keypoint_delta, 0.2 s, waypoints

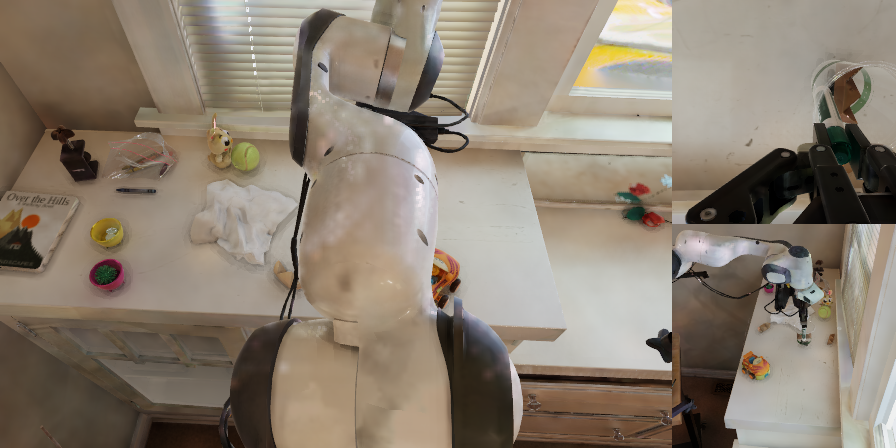R 57 615 597, -12 99 10, -99 -12 -2, 18. Camera 775, 0 82 57, 100 0 0

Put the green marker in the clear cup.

R498506497479497503514501503
